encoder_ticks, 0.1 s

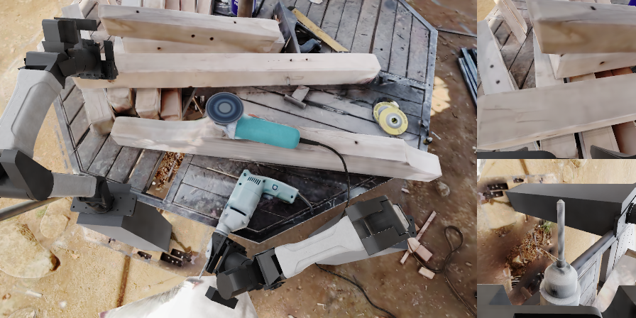R joints 114 125 85 -14 35 -56, -86 57 34, 33 67 -67, 22 64 74, 40. L joints 0 73 71 -41 -1 0, 339 442 214, 74 2 -67, 1 -100 -1, 74. Camera -214 6 901, 41 2 -91, 7 -100 1
3350,3472,3014,1884,2449,1414,40,2043,2875,2860,1585,2036,2047,74

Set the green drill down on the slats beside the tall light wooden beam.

3353,3476,3013,1829,2470,1409,0,2043,2875,2860,1585,2036,2047,74
